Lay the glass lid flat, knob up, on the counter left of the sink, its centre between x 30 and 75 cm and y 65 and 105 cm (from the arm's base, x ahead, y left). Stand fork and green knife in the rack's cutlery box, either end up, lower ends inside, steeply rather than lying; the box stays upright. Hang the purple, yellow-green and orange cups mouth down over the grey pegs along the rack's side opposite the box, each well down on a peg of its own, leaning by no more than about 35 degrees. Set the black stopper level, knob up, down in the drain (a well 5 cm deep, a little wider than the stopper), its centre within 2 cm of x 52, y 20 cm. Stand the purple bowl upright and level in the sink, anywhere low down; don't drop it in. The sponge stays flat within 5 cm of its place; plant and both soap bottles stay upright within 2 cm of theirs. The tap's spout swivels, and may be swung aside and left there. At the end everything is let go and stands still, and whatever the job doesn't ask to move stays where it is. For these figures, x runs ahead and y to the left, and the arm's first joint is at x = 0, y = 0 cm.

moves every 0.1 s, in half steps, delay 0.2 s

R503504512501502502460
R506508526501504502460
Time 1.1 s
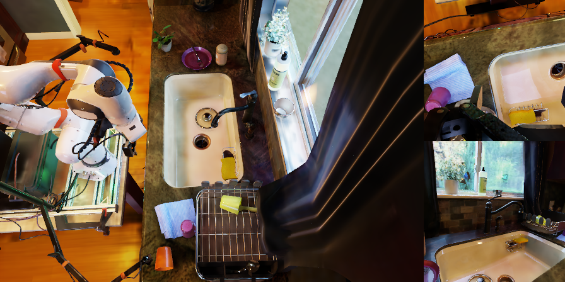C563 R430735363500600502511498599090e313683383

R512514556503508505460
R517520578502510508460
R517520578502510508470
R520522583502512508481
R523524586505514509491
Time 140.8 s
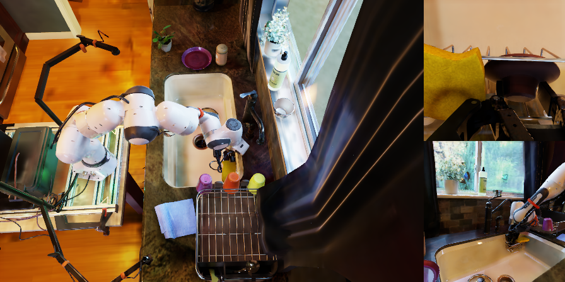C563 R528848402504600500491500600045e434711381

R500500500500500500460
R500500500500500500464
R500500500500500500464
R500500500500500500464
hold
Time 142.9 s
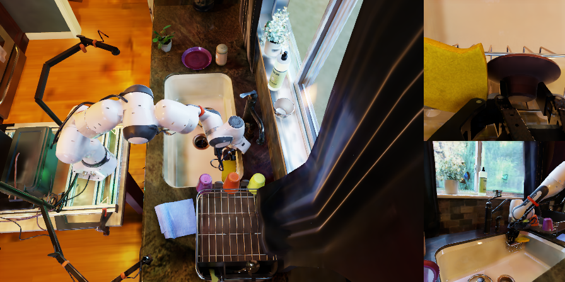C563 R528843401501600499492501600037e433709381

R502464531504496502490
R497454530504492502490
R493440525504490502490
R484436523504482500490
R471438526505476497490
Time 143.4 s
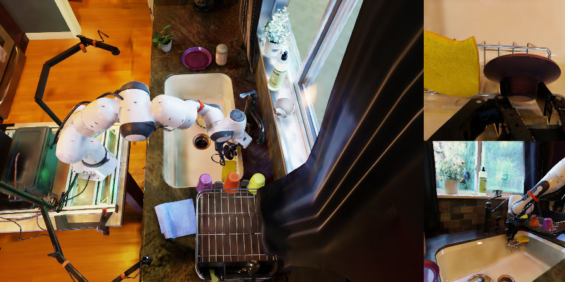C563 R528835405500600499490502599037e431705382

R448460537507466492490
R431480545507456489490
R423494551510450485490
R419502552510448481490
R421504551511446480490
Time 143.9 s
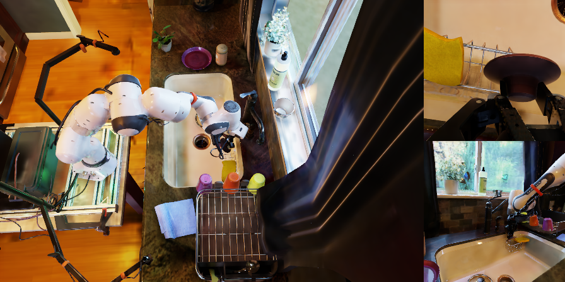C563 R522828412503600500474500596037e425697383

R422502550513446479490
R429506546513446479490
R436510544514446480490
R445520541514446480490
R452528542517446481490
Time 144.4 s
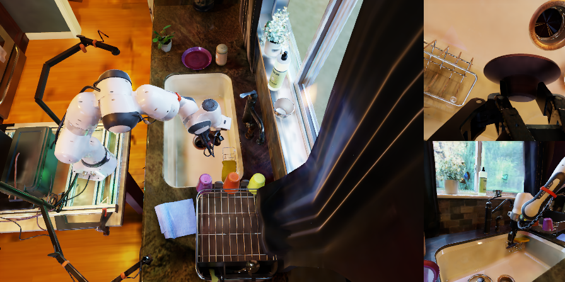C563 R506831423511599509445498583037e420691381

R463540540518446480490
R471552542519446482490
R481568543522446482490
R488578544525448483490
R495584547526448485490
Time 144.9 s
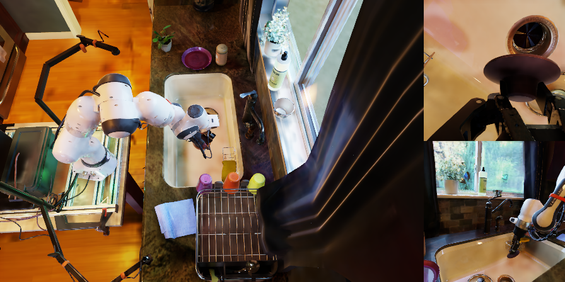C563 R494838430514597521420498560037e421693376

R499588547529448486490
R507582547527452487490
R514574545528458488490
R522562542525466488490
R527550538523472489490
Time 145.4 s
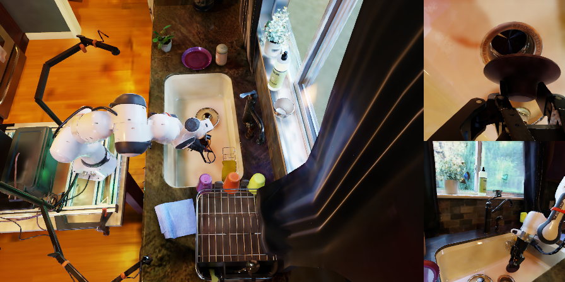C563 R485853436507594535405496531037e430707366

R528540532519478489490
R529532527516482491490
R528526521514484492490
R528520516512486493490
R528516512510490494490
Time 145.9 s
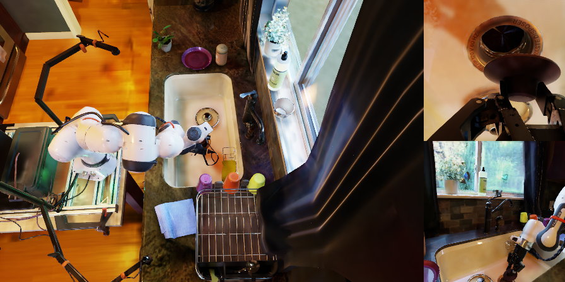C563 R483862441503590544401496515037e435721358

R527516510509490495490
R527516510509490495490
R525516511509490495490
R527512510508492493490
R527510507506496494490
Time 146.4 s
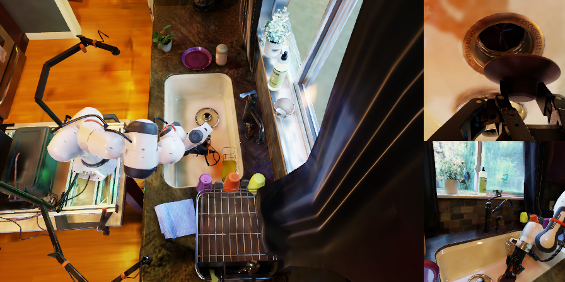C563 R482865443500588547400496508037e435726354

R528506504506498494490
R529502502506498494490
R529500502504498495490
R529500502504498495490
R523502500
